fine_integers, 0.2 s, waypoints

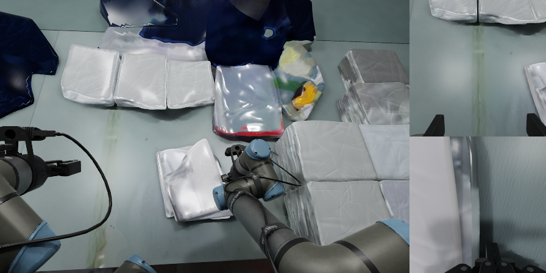R 444 -210 27, -3 13 -99, 23 -96 -14, 0. L 379 313 435, 48 0 -88, 0 -100 1, 87. Camera 142 7 1051, 45 -10 -89, -5 -99 9
44436,-21048,2712,-29871,-3466,262,0,37876,31287,43483,30405,86,7732,8722

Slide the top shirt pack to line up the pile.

44130,-19829,2600,-29884,-3459,305,0,37877,31288,43485,30406,86,7732,8725
